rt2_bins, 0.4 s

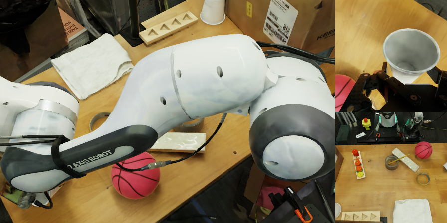R 547 432 83, 1 -5 -100, 88 48 -2, 75. Camera 95 401 876, 46 -32 -83, -57 -82 0

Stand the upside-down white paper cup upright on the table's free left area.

0 129 128 129 177 155 132 27
